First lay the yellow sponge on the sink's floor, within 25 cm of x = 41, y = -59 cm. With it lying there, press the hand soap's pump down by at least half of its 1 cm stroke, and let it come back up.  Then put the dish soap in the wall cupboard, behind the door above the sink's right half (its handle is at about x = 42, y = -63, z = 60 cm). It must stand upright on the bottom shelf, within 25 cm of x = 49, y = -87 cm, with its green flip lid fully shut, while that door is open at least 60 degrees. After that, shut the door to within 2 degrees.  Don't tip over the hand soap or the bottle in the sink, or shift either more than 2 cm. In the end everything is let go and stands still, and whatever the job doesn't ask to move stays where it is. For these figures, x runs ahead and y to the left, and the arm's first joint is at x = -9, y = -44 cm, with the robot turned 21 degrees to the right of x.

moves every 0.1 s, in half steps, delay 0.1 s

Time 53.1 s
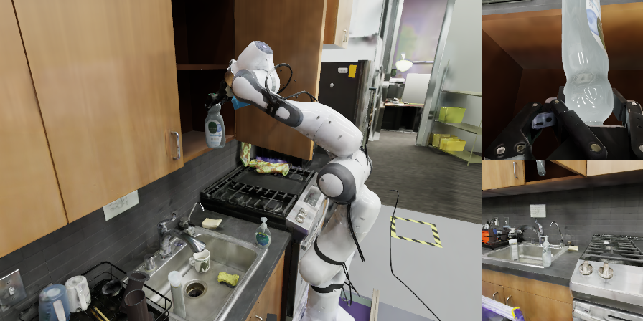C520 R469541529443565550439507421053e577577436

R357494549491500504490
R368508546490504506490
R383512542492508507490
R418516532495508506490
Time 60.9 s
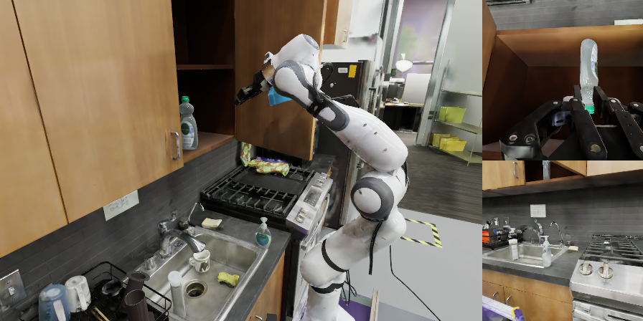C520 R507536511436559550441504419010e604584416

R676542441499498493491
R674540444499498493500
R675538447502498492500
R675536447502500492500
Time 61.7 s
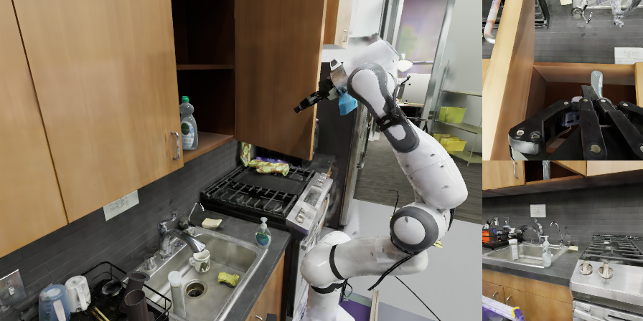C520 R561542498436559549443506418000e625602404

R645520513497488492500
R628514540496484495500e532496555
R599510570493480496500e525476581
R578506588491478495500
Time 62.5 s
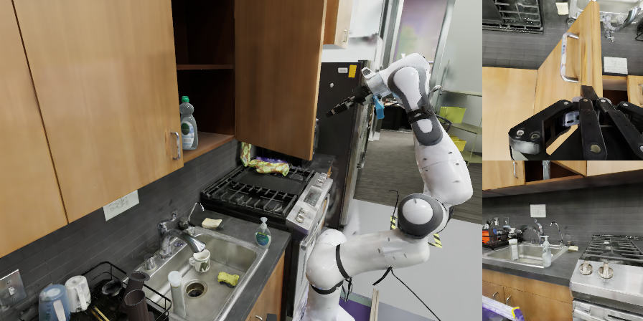C520 R589548520424558530463500407000e636602425

R471486564495488493500
R450486544497492492500
R437486521498496490500
R432486514500500491500
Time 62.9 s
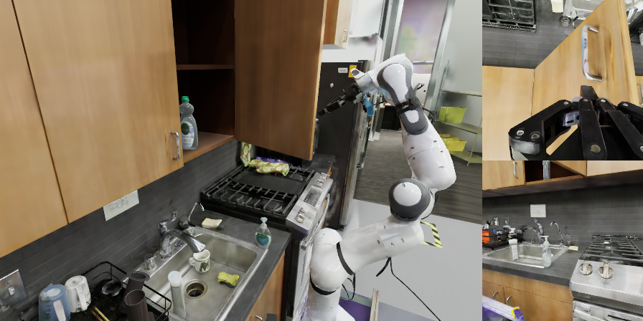C520 R582549528423560524469499405000e634599434

R436484502501502494500
R438486490
R444488473
R449490460
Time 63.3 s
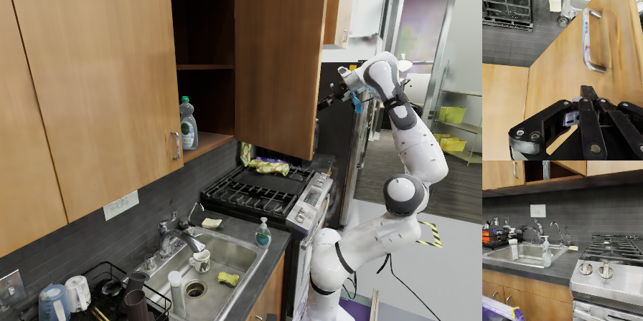C520 R572548528424561523472500404000e631596435

R454494451498508499500
R451496443497510501500
R433498429497512501500
R418498419497514501500
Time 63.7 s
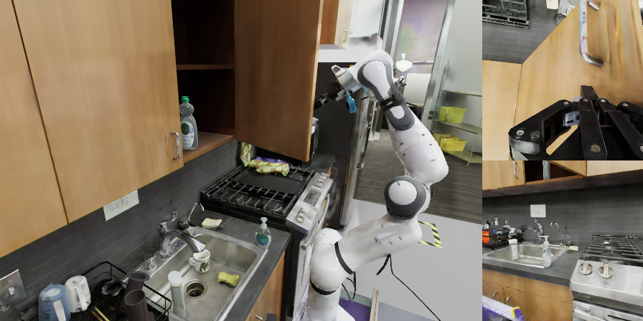C520 R563547522425562524470501405000e630596430

R400500411497516501500
R388504408497516501500
R379506412497516501500
R375508419497516501500
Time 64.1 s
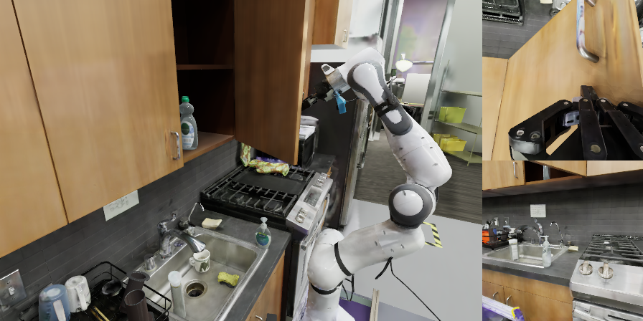C520 R549546511426562527467501406000e629596423

R373510429497516501500
R372510435497516501500
R370508446497516501500
R368508455497516501500
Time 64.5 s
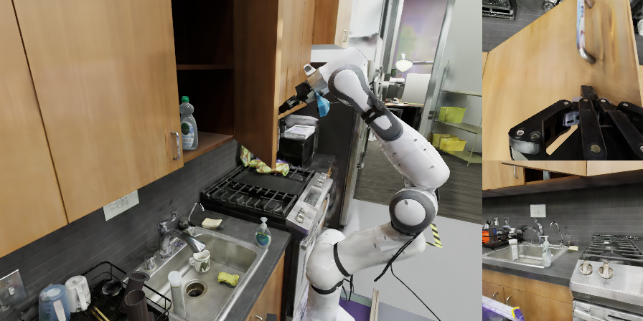C520 R527546500427561530462501407000e625595418

R364506467497516501500
R361506477498518499500
R358504487496518498500
R354502494496518498500
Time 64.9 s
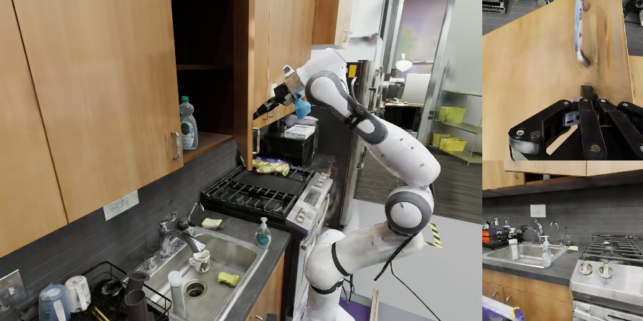C520 R509547496428561533459501409000e620592417

R355502505496516498500
R357498511498516499500
R371494518498516499500
R385490521498516499500
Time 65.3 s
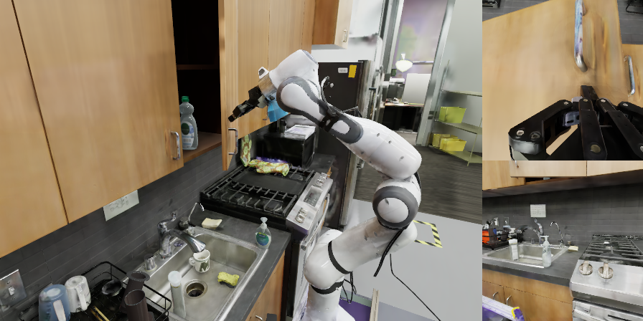C520 R488549496430561536455501411000e610586418

R399488524498514499500
R409486527498514499500
R414484531500514500500
R414486534500516500500
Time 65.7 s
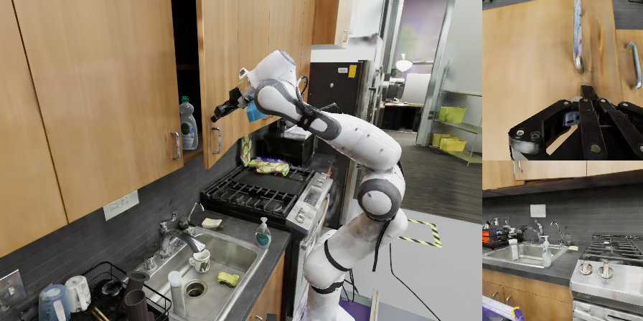C520 R474549498430562537453499412000e601582422

R415486537501516498500
R414486539501514498500
R427486536501514498500
R437486535500512500500
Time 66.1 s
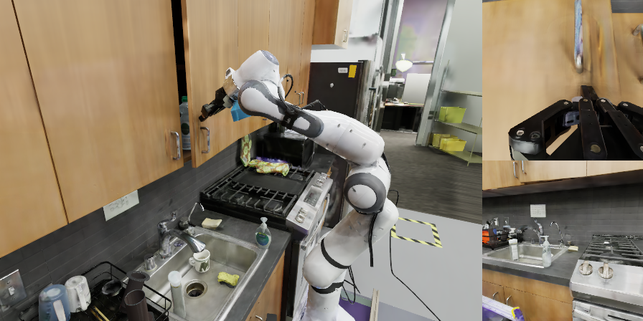C520 R462549502432562539450500413000e592578426

R452486531500512500500
R461486527502512501500
R469486524503512499500
R474488520503510499500
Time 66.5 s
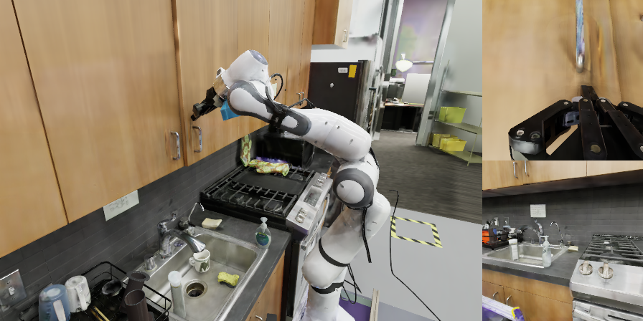C520 R457549504432562540449500414000e587577429

R482490518501510498500
R488490514500510500500
R494490512500510500500
R496492512500508500500
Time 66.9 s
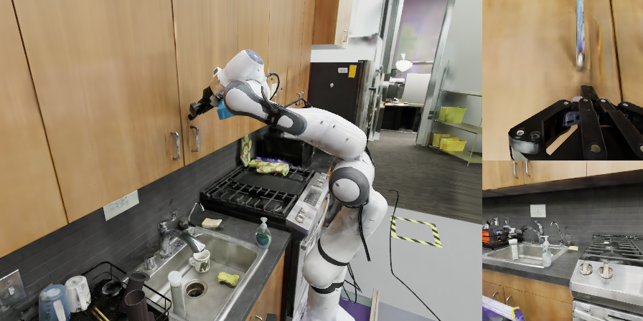C520 R455548505432562540448499414000e585577430

R497492510501508498500
R497494510501508498500
R496496507501508498500
R497498505
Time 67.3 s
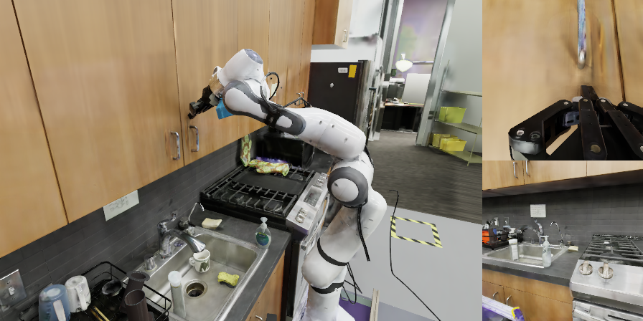C520 R455547506433561542446500416000e584577430

R498500504
R497500505
R497500505
R497500505
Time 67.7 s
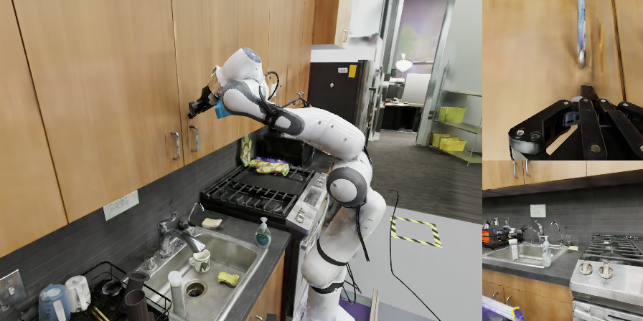C520 R455547506435562543445500416000e583577430

R497500505
R497500505
R498500504
R498500504
R498500504
R509500496502500501540
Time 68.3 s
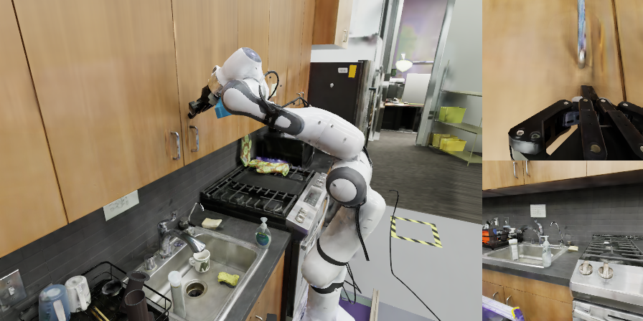C520 R455547506435562543445500417001e583577430

R522500489502500501540
R553500464499498502540
R582502439499498502540
R602506427499498502540
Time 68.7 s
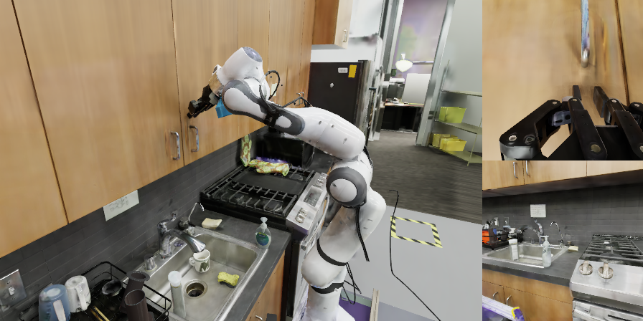C520 R458545504435561545444501417033e587578428

R614514420497498501540
R599522428496496500540
R579530440494496499539
R554534458494494499531
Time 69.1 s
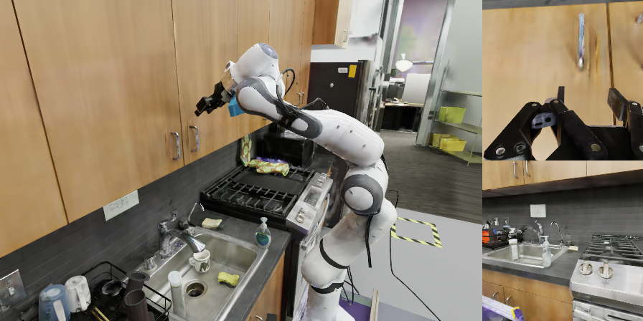C520 R469543498435560547443502418063e593579422

R534534470494494499522
R524532476494494499514
R518528478493492501505
R518524478493492501500
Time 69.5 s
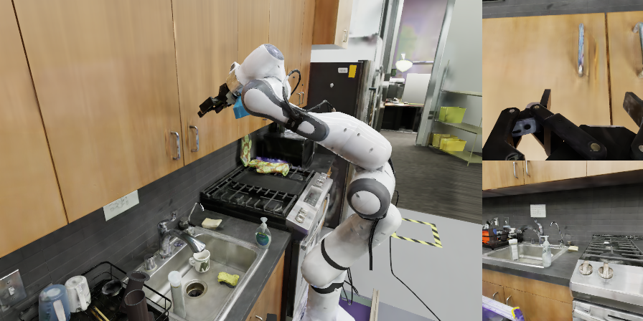C520 R471544497436561547443503418085e596580420

R518522478493492501500
R517518480496494500500
R513516484
R507512490
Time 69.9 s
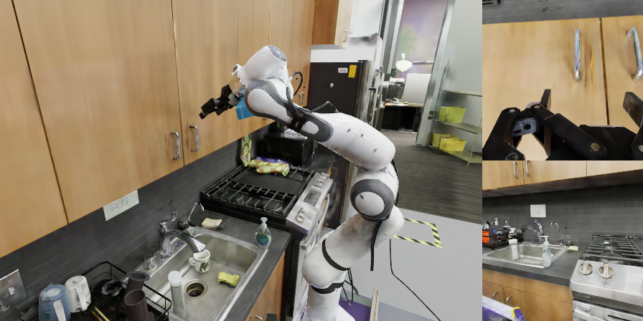C520 R473546494434561544444500417085e598581420

R502508496
R499504502
R495500504
R495498504
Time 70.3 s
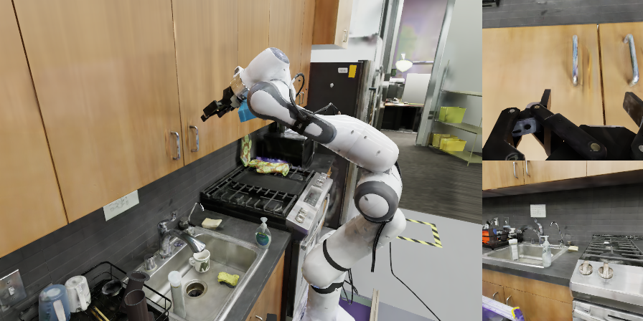C520 R474548493434562543445500416085e599582419

R496496503
R496496503
R496496503
R496496503
R496496503
R496494503
R497494501
R499494502
R499496502
hold
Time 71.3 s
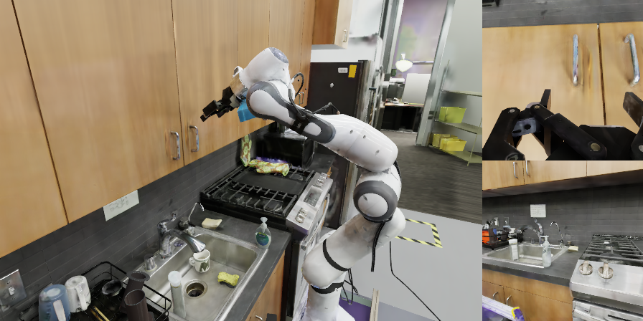C520 R473547494434562543445500416085e599582419

hold
hold
hold
hold
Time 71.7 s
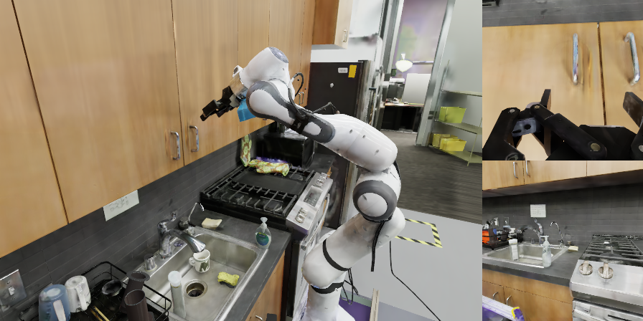C520 R473547494434562543445500416085e599581419

hold
hold
hold
hold
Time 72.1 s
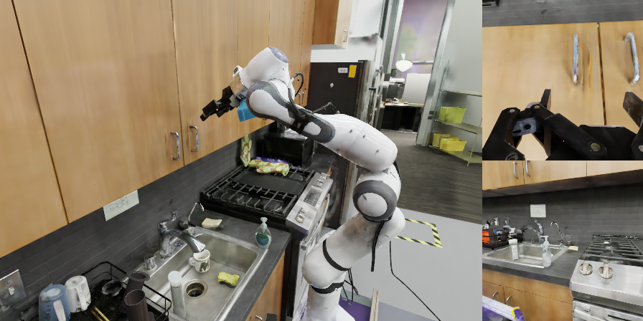C520 R473547494434562543445500416085e599581419

hold
hold
hold
hold
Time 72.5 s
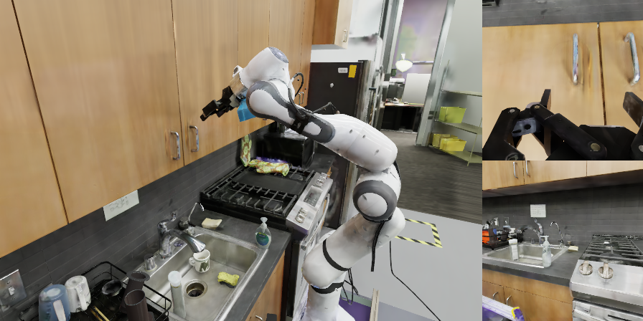C520 R473547494434562543445500416085e599581419

done
